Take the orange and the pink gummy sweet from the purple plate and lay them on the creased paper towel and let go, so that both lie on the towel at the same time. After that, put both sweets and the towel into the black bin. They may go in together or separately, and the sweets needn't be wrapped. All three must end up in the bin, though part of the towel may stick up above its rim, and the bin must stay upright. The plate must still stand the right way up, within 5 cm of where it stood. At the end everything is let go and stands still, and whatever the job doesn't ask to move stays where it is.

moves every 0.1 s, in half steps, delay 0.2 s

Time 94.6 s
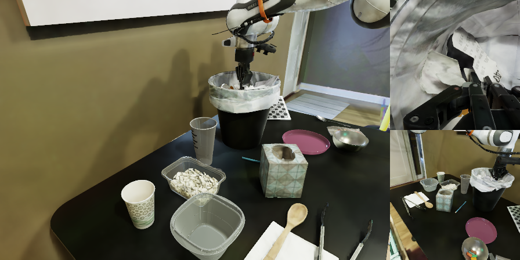C526 R546577494500600500518500402009e603494389

R510506499
R510506501
R508502501
hold
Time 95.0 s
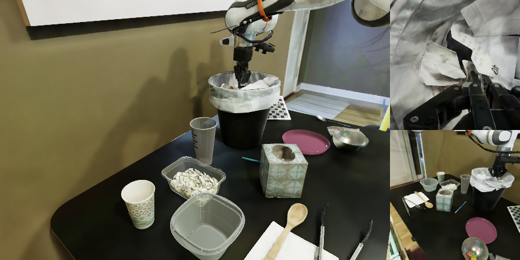C526 R546577494500600500518500402009e603493389

hold
hold
hold
hold
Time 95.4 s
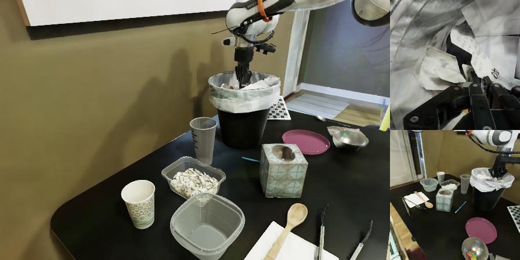C526 R547577494500600500518500402009e603493389

hold
hold
hold
hold
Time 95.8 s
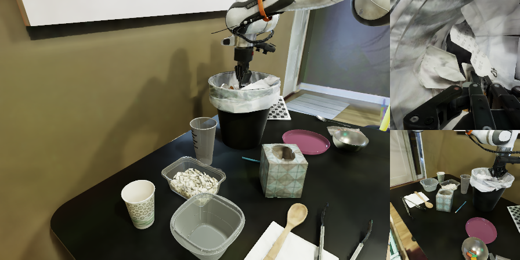C526 R546577494500600500518500402009e603493389

R500502500498500500532
R500502500498500500532
R500502500498500500530
R500502500498500500520
R500502500498500500510
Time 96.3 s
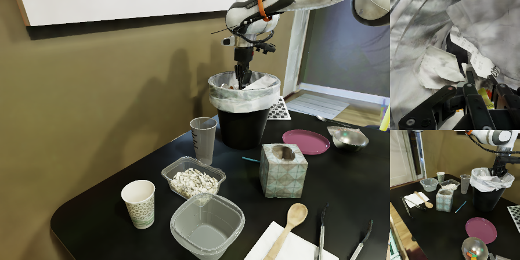C526 R546577494500600500518500402030e603493389

hold
hold
hold
R500500504
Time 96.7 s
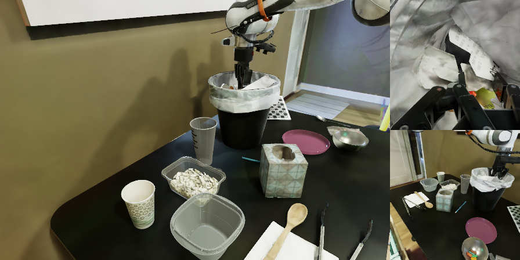C526 R547577493501600499518499402040e603493389

R499500506
R499502506
R499502506
R500472504
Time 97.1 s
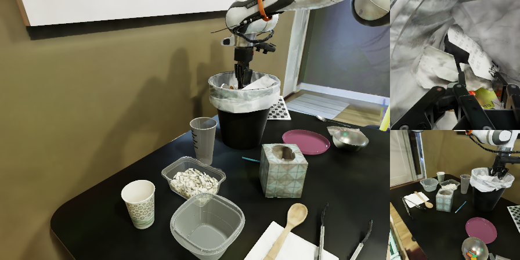C526 R546577493501600499518499402040e603493389

R500440502
R500368500
R500308498
R507280487
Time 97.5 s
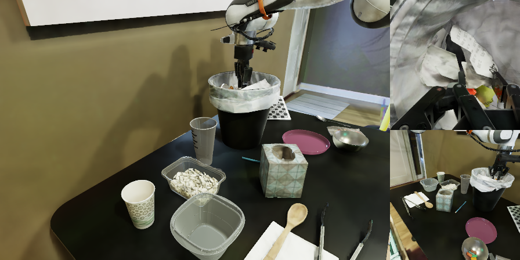C526 R546568494501600499518499402040e604493390

R512276479
R519340474
R519404474
R514474483
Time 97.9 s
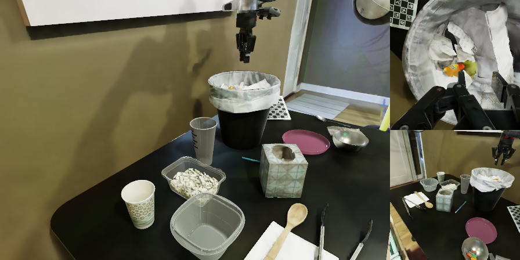C526 R547537491499600500520500402040e605491389

R511514487498504496500e505448474
R507524491
R503518494
R501508494
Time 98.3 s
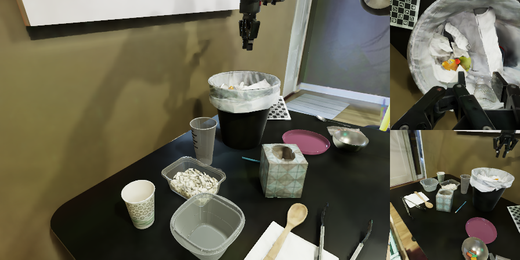C526 R549536490500600498519498402040e606488389

R500500496
R500496496
R500494496
R503498490
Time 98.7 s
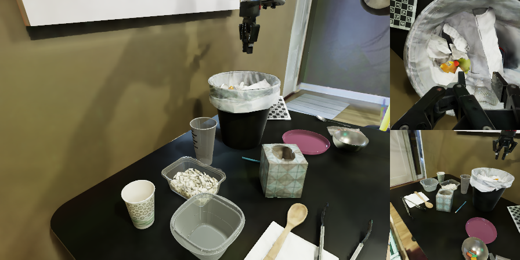C526 R548537491499600499519499402040e606488388

R507508487
R511522487496504498500
R513532489494504497500
R513534493494502497500
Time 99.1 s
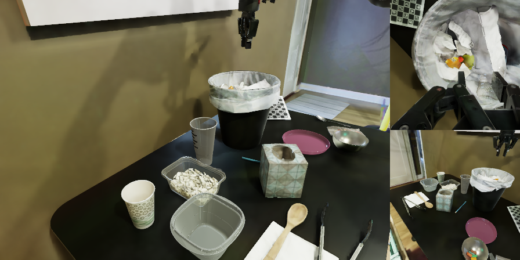C526 R548533490499600502518502402040e606484386

R508526497
R502512500
hold
R498494504
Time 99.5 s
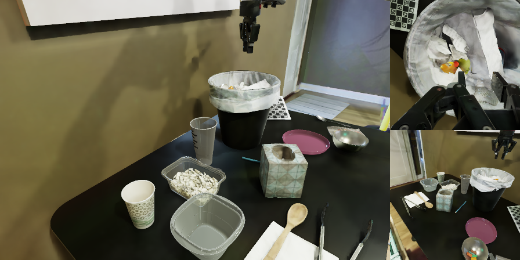C526 R549538489501600499517499402040e607482386

R498492504
R498494504
R498496504
hold
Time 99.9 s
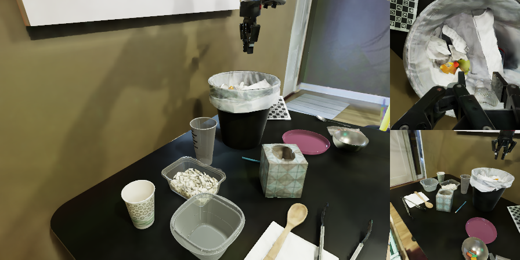C526 R549537489500600500517500402040e607482385

hold
hold
hold
hold
R500504502
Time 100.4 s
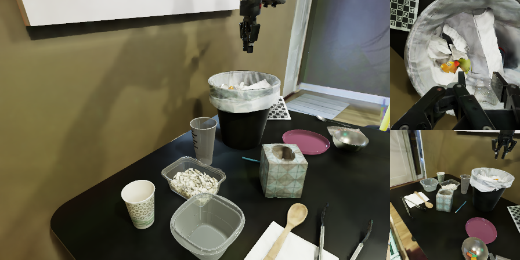C526 R549537489500600500517500402040e607482385

R500506502
R500506502
R500504500
hold
hold
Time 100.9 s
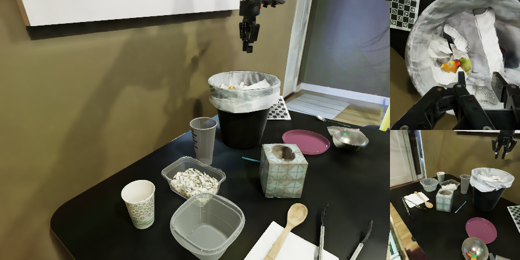C526 R548537490500600500518500402040e606483386

R504498498
R504498498
hold
hold
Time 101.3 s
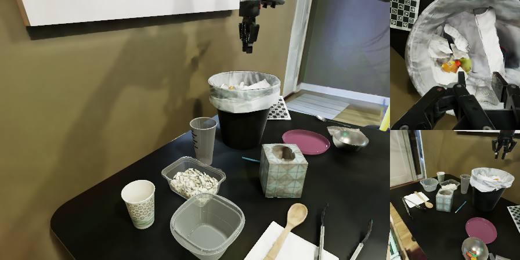C526 R549537490500600500517500402040e606483386

hold
hold
hold
hold
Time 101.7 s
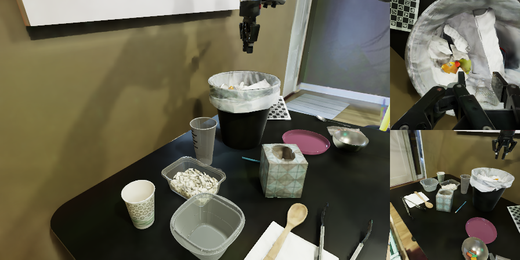C526 R549537490500600500517500402040e606483386

hold
hold
hold
hold
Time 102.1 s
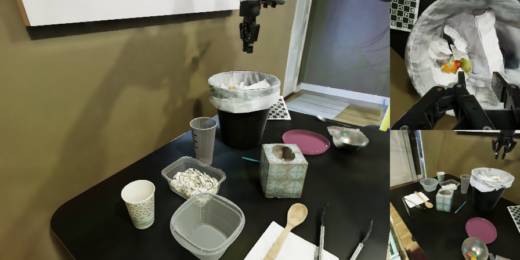C526 R549537490500600500517500402040e606483386

hold
hold
hold
hold
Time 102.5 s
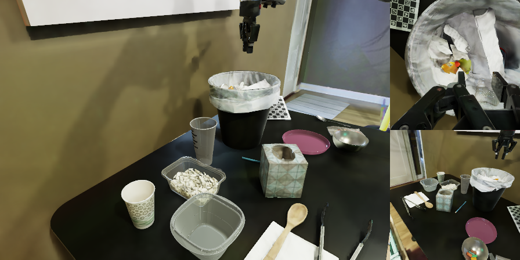C526 R549537490500600500518500402040e606483386

done
